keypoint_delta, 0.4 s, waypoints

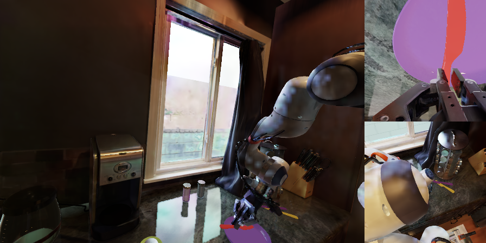R 276 490 588, -54 83 -13, 21 -2 -98, 16. Camera 528, 1 10 100, 100 -8 0

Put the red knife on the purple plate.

R498505506504499485498500515
